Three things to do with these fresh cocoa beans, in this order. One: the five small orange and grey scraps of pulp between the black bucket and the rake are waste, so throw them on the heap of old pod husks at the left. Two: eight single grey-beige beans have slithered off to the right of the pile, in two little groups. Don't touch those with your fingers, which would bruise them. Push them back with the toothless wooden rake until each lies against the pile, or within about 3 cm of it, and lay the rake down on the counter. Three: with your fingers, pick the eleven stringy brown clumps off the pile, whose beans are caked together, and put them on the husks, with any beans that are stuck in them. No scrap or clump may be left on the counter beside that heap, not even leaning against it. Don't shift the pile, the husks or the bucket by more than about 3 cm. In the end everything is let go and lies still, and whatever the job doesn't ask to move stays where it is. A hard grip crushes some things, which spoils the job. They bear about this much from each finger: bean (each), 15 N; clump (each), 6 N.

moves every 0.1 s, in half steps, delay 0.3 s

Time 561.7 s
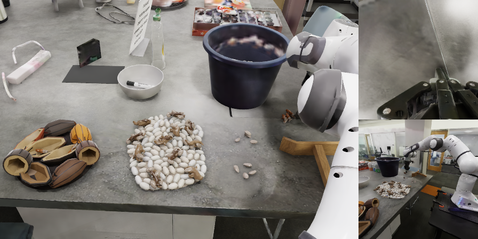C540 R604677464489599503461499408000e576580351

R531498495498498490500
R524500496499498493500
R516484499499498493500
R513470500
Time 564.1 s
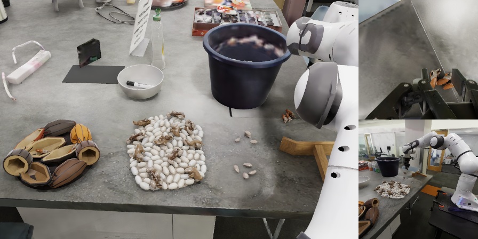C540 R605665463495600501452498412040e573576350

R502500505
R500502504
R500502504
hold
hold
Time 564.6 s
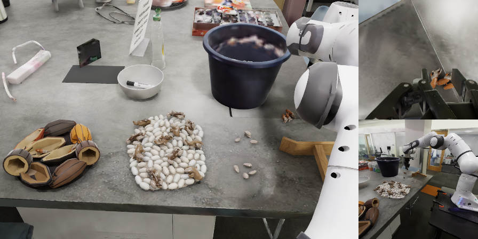C540 R605665463495600501452499412040e573575350

R492504507504514502494
R484506515509530504494
R465508523515560511495
R446510525518584518500
R441510523518590522500
R444512516516586523500
R459526507509560518500
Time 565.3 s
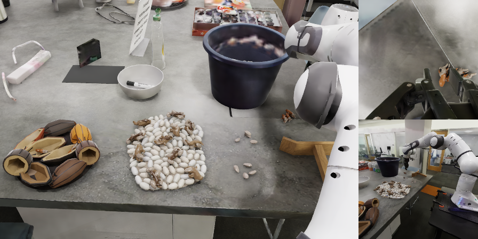C540 R604667467495600508436503423033e573575349

R473542501504534511500
R483542499501516507500
R488540501500508504500
R495526502498506504500
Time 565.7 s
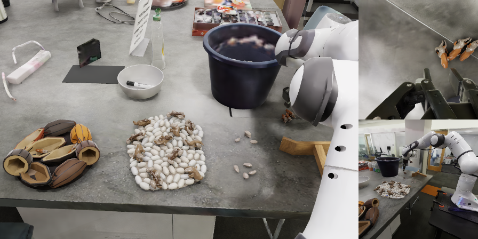C540 R597671472492598519412502452034e571573349

R500518500495504502500
R508510497490504498500
R513506491485502495500
R516506490481502493500
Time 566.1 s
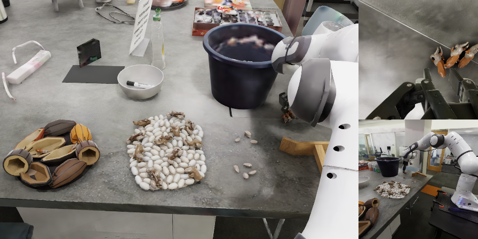C540 R596676471492598519410501456034e570573349

R520506490479500492500
R518508495483500494500
R516510499486500493500
R510510502491500496500
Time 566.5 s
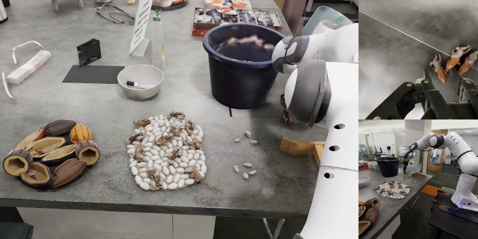C540 R597676468494599513410500457034e569574350

R506508505493500497500
R505508504495500497500
R505508504
R503508504496500500485
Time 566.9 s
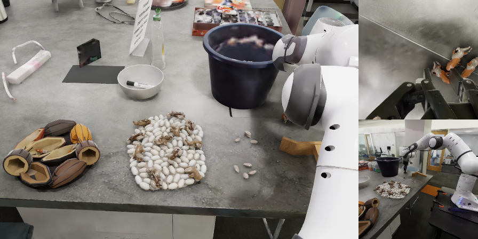C540 R599676467496600508410500457034e569576351

R503508504496500500485
R503506504496500498487
R505508504
R501508503
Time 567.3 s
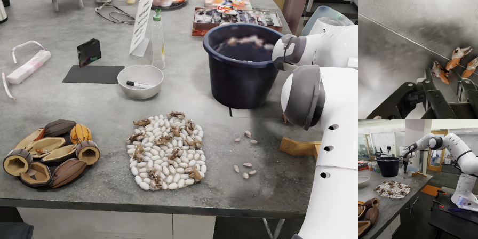C540 R599676467496600507410500457026e569577352

R501508503
R501506503
R501506503
R502506501
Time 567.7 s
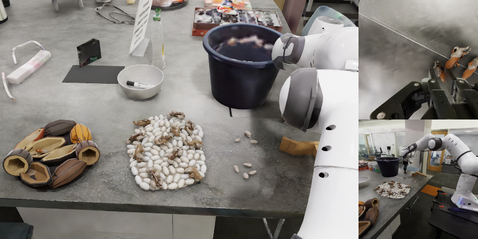C540 R600676468497600505410499457019e569578352

R502506501
R502506501
R502506501500502500481
R502506501502502501481
R500506500502500501482
R500506500
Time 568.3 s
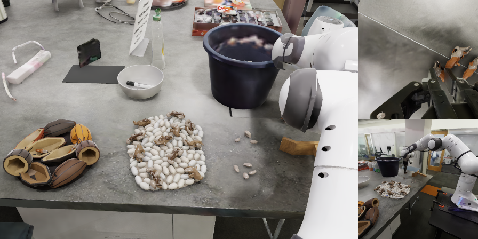C540 R600676468497600505410499457018e569579353

R500506500
R500506500
R500506500
R500506500
R500506500
R500506500
R500506500
R500506500
R500506500
R500506500
R500506500
R500506500
R500506500
R500506500
R500506500
R500506500
R500506500
R500506500
R504488497
R509472495
R515428483
R519386469
R494370446499500502491
R467364425
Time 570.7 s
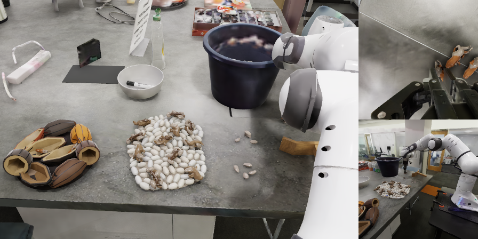C540 R600675468497600506410500457012e569578352

R414394393
R500500500500500500500
R500500500
R523516517
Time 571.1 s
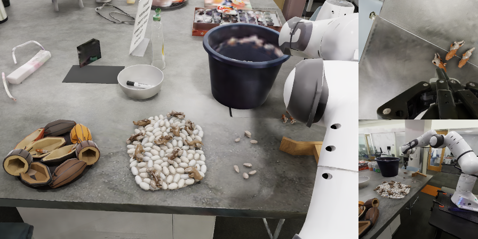C540 R602661466498600507409501458000e568572349

R525514518
R514502513
R504488511
R499480506
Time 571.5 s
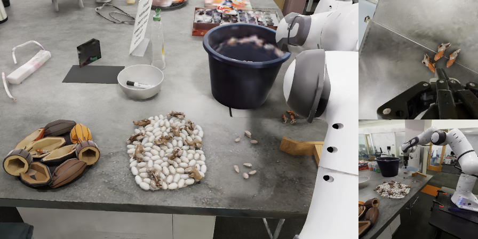C540 R600660464499600506409501458000e567567347

R498478504
R497482501
R497488496
R496492494
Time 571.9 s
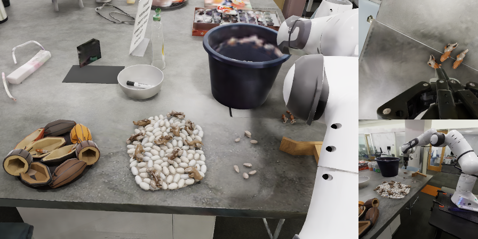C540 R601661465499600506409502459000e568570348

R495494491
R495496491
R495498491
R495500491
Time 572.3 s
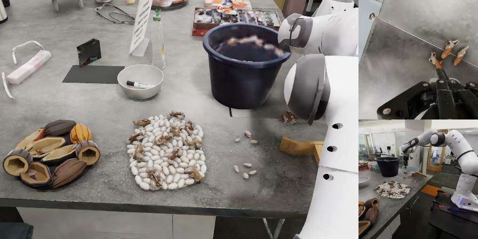C540 R601660466499600508409502459000e568570348

R497502492
R500502496
hold
hold
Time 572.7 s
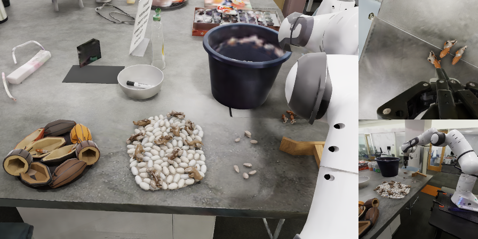C540 R601659466498600507409502459000e568569348

hold
hold
R498510508499492502540
R496520514501484503540
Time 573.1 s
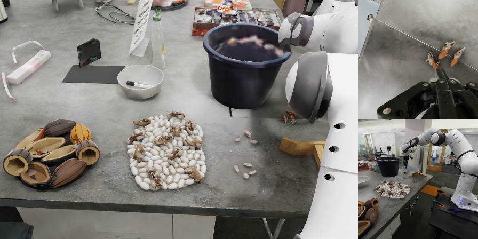C540 R601660465498600507409501458000e568568347

R495542520500480504540
R494562526500478504531
R496578527500484504521
R499584530501490503511
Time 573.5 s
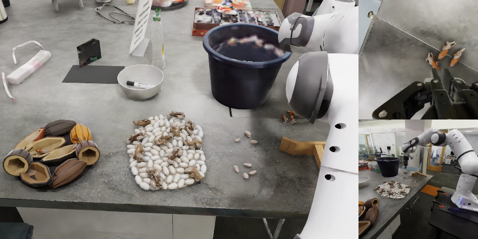C540 R600660465498600507411501454017e568569348

R501574531
R502562529
R504546529
R505536527
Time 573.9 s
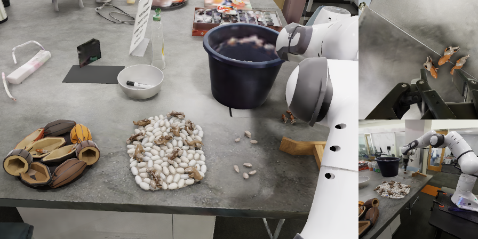C540 R599669465495600506415499447044e569573349

R504526524
R505518522
R503514521
R504510520
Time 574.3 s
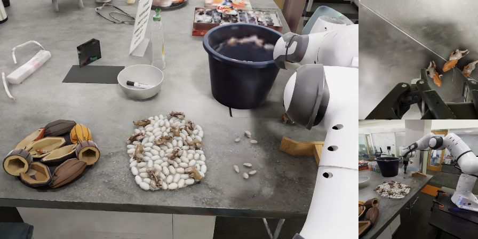C540 R599675466495600506416499446044e570576351

R504510520
R504512520
R505510518
R504504515
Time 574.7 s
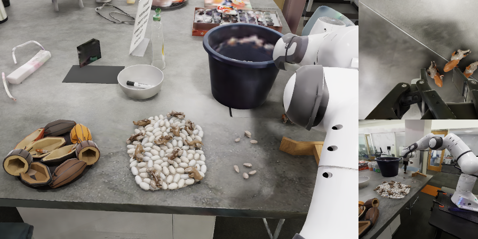C540 R599676467495600506416499446044e570577352

R500500500
R500500500
hold
hold
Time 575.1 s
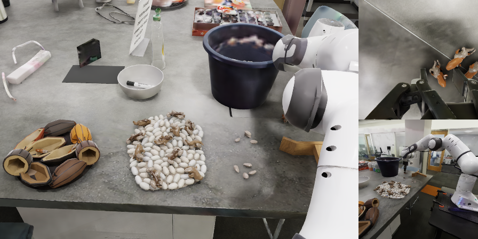C540 R599677468495600507416499446044e570579352

R496500503
R494498508
R494498508
R495498506
R496498505500500500475
R496498503498500499475
R496498503498500499478
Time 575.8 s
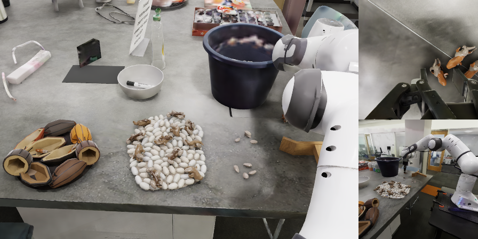C540 R599677469495600507416500446044e570579352

R496500500498500499488
R496502498
R496502498
R496502498
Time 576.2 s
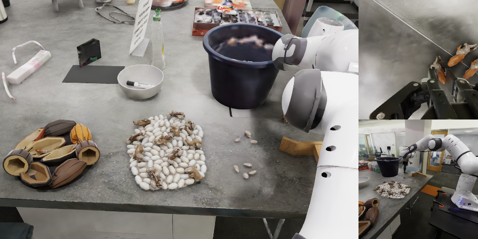C540 R599677469495600507416500446019e570580353

R496502498
R496502498
hold
hold
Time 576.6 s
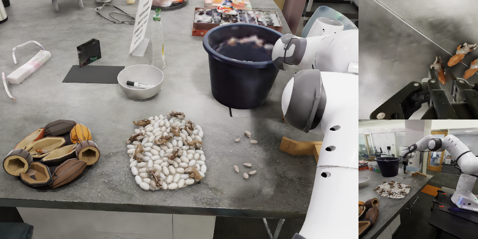C540 R599677469495600507416500446019e570580353

hold
R501502498500502500481
R501502498500502500481
R501502498500502500483
